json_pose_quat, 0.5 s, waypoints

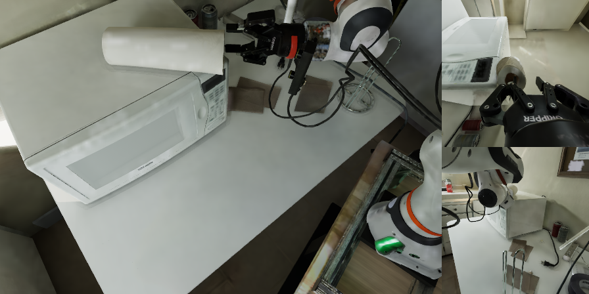R 581 0 391, 80 60 1, 0 -2 100, 56. Camera 277 420 864, 28 -35 -89, -79 -61 0
{"arm": {"position": [0.581, 0.000, 0.391], "rotation": [0.315, 0.320, 0.625, 0.639], "gripper": 0.056}}

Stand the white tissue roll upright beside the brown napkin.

{"arm": {"position": [0.600, 0.008, 0.386], "rotation": [0.321, 0.319, 0.630, 0.631], "gripper": 0.016}}
